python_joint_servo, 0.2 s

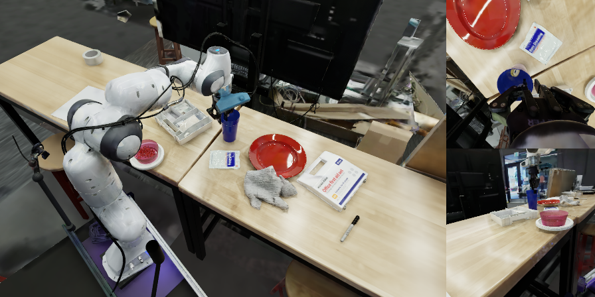R joints 2 0 6 -112 -1 115 -66, 563 85 137, 5 -2 -100, -97 25 -6, 27. Camera -23 -547 959, 44 47 -76, 73 -68 0
arm.servo_j([0.043, -0.006, 0.113, -1.952, -0.018, 1.999, -1.157])
arm.gripper.move(0.027)

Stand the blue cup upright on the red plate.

arm.servo_j([0.043, -0.011, 0.114, -1.958, -0.019, 2.000, -1.151])
